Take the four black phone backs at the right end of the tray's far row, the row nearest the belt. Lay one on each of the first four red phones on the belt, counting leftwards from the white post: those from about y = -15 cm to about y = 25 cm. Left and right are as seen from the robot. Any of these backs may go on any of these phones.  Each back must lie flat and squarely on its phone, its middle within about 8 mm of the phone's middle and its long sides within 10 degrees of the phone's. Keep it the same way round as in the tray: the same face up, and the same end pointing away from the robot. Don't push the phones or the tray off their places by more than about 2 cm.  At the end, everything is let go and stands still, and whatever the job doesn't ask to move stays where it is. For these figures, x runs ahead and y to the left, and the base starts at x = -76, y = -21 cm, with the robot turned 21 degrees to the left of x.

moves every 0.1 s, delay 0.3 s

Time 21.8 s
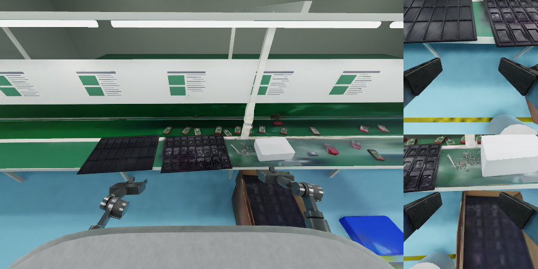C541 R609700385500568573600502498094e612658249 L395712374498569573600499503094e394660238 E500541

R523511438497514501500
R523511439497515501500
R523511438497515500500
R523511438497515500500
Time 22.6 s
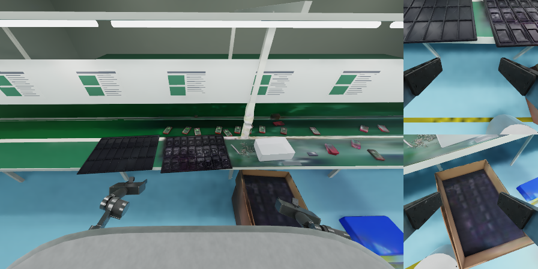C541 R628708338528572563591501459094e598654209 L395712375498569573600499503094e394660238 E500541

R520509445498508500500
R516506460499506500500
R510504473499504500500
R505502486
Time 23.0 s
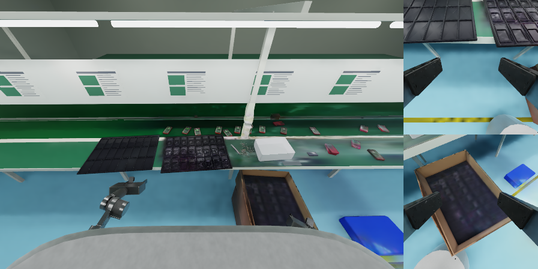C541 R638711314537574556583501444094e591647194 L395712375498569573600499503094e394660238 E500541

R502501493
R502500496
R502500497
R502500497
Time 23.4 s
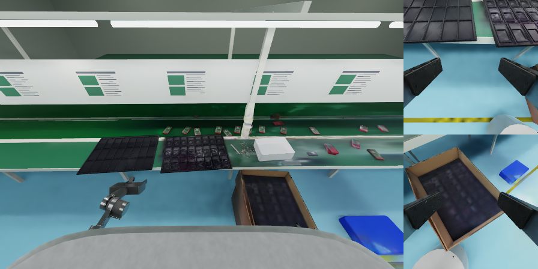C541 R641713306540574554580500440094e589643187 L395712375498569573600499503094e394660238 E500541

R502500497
R501500498
hold
hold
hold
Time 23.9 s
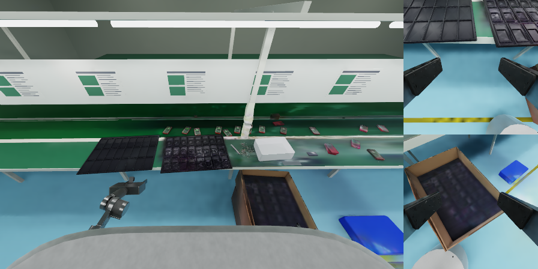C541 R641713305540574554580500440094e589643187 L395712375498569573600499503094e394660238 E499541

E275500
E275500
E318500
E388500
E459500
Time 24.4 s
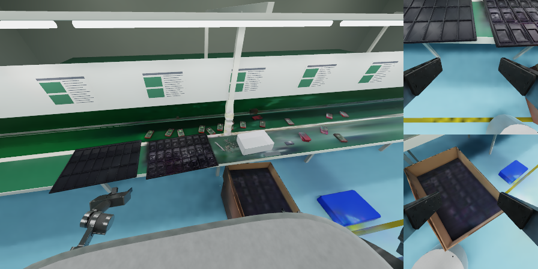C541 R628716317532574559587500451094e592646192 L374715352488569572599499517094e392663216 E487541

E494500
hold
hold
B505499504
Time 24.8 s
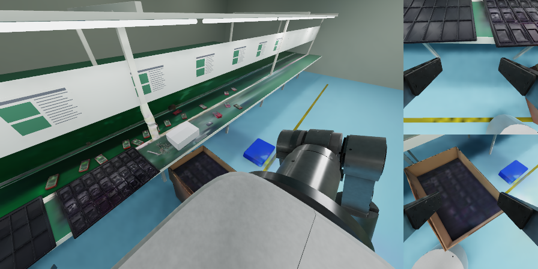C541 R552713381492574566599500512094e597644260 L327713259448569551570499572094e421660160 E455541

B510498508
B514497511
B518496512
B519495513
B519495514
B519495514
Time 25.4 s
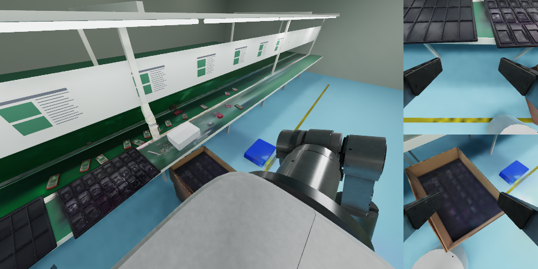C541 R552712379491574566599500514094e598643258 L328712255448569550569499573094e423659157 E455541

B519495514
B519495514
B519495514
B519495515
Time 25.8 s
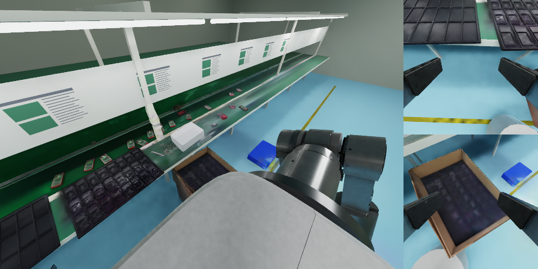C541 R548710380492574566599500513094e592641259 L322710259448569551569499572094e417657160 E455541

B519495515
B519495515
B519494514
B519494514
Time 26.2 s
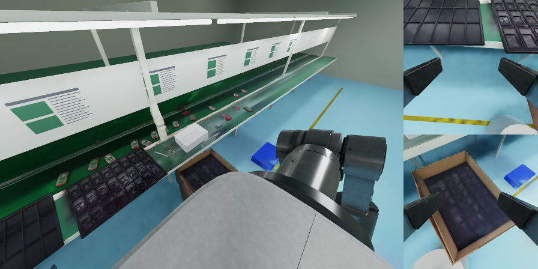C541 R556711379490574566599500514094e603642259 L333711254447569550568499573094e429658156 E455541

B519494514
B519495514
B519495514
B519495514
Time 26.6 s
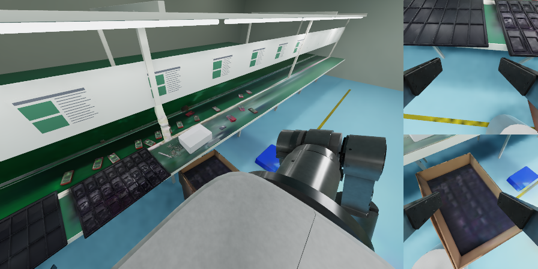C541 R553718381491574566599500513094e598648260 L328717259448569551569499572094e423665160 E455541

B519495515
B519495515
B518495515
B518495514
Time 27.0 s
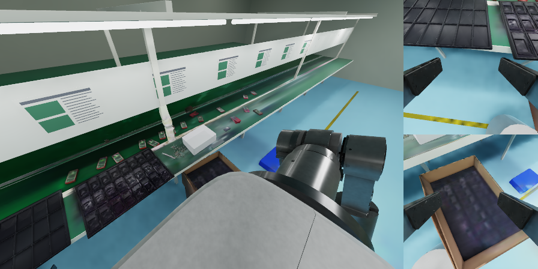C541 R552711384491574566599500513094e597642263 L327711261448569551569499572094e422658162 E455541

B518495514
B519495514
B519495514
B519494515
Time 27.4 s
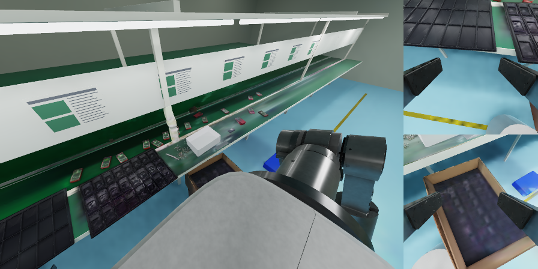C542 R552716381491574566599500513094e597646260 L327715259448569551569499572094e422663160 E455541

B519494515
B519494515
B519495514
B519495514
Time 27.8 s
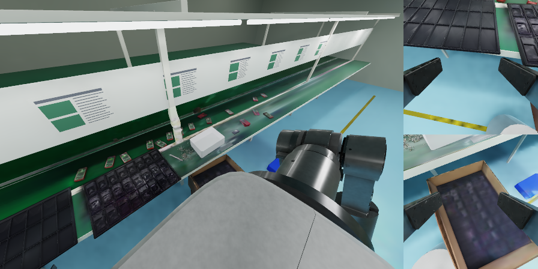C541 R554713382491574566599500513094e599644260 L329713260448569551569499572094e423660161 E455541

B519495514
B519495514
B519495515
B519495515
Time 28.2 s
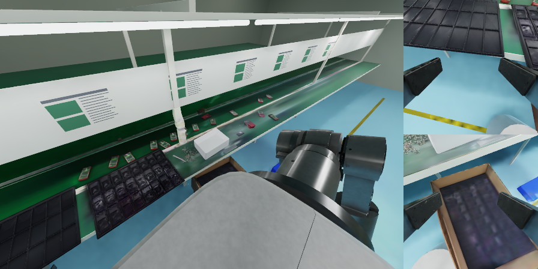C541 R553712383491574566599500514094e599643262 L329712259448569550569499573094e424659161 E455541

B519495515
B518495514
B518495514
B518495514
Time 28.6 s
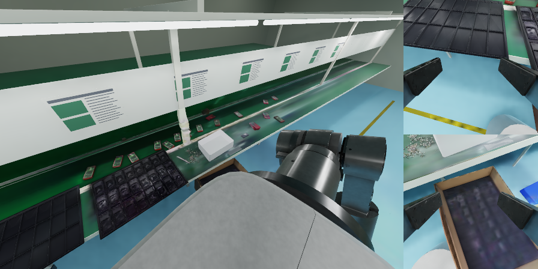C542 R553716380492574566599500512094e597647258 L327716260449569551570499571094e420663160 E455541

B519495514
B519495514
B519495514
B519495514
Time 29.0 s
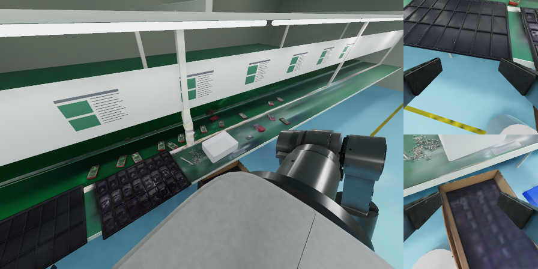C541 R554715380491574566599500513094e599645259 L329714256448569550569499573094e425662158 E455541

B519495515
B519496515
B519496514
B519496514
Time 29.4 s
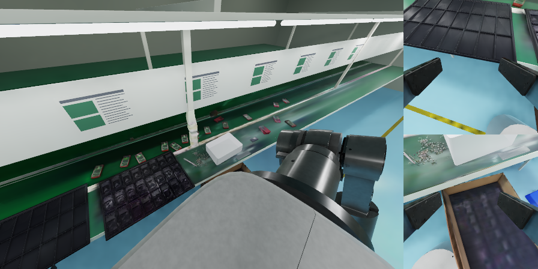C541 R550719378492574566599500513094e595649257 L324718256448569551569499572094e419666157 E455541

B519496514
B519497515
B519497515
B519497515
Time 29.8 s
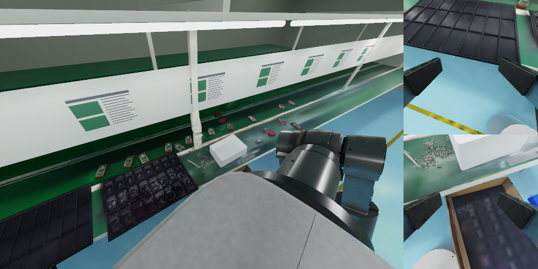C541 R556715380491574566599500513094e602646259 L332715257448569551569499572094e426662158 E455541

B520497514
B520497514
B520497514
B520497514
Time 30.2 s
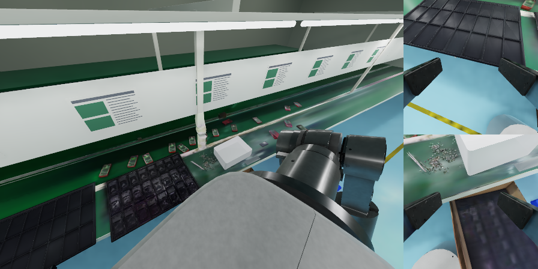C541 R554716379492574566599500513094e599646257 L329715257448569551569499572094e423663158 E455541

B519497515
B519497514
B519497515
B519497515
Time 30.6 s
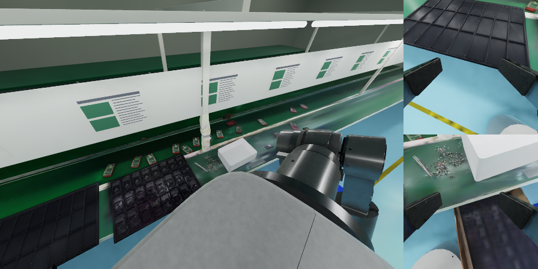C541 R554710379491574566599500514094e600640258 L330709254448569550568499573094e426657156 E455541

B519497514
B519497515
B520497514
B520497514
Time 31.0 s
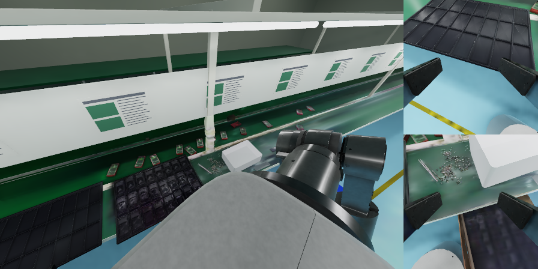C541 R551710378491574566599500514094e598641257 L328710253448569550568499573094e423657156 E455541

B520497515
B520497515
B519497515
B519497514
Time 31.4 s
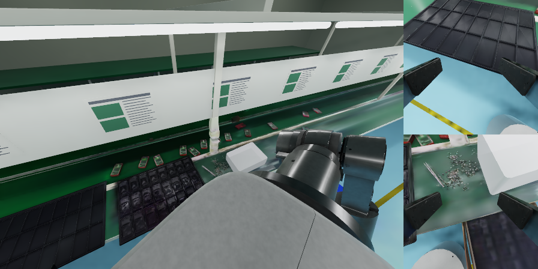C542 R553714383492574566599500512094e598645261 L328713261448569551570499572094e422661162 E455541

B519497514
B519497514
B520497514
B520497515
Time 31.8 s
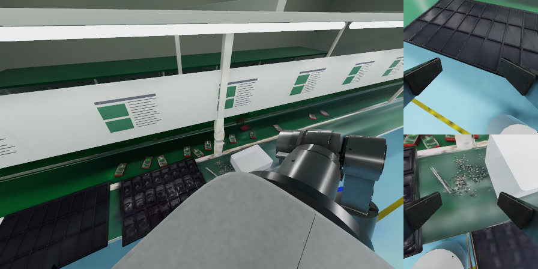C541 R551717382492574566599500512094e595647261 L325716262449569551570499572094e419664162 E455541

B520497514
B520496515
B519496514
B519496514
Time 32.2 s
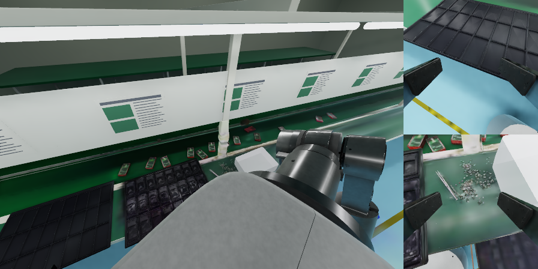C541 R551709382491574566599500514094e597640261 L327709258448569550569499573094e423656160 E455541

B519497515
B519497515
B520497515
B520497514
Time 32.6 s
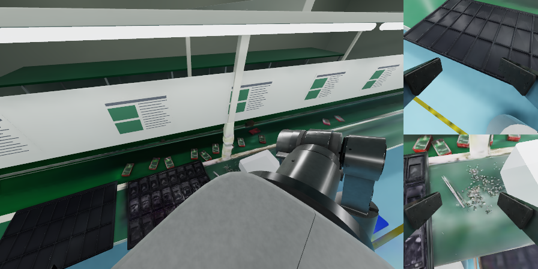C541 R552711382492574566599500513094e597642260 L327711260448569551569499572094e421658161 E455541

B520497514
B520497514
B519497514
B519497515
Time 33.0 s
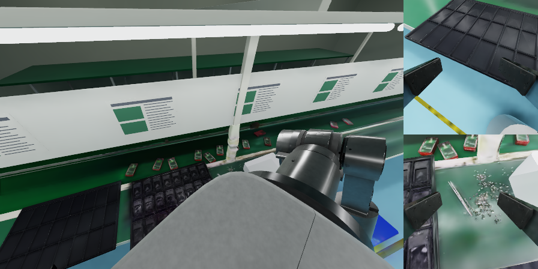C542 R550720377491574566599500513094e595651256 L325720255448569551569499572094e419667156 E455541

B519497514
B519496515
B520496515
B520496515
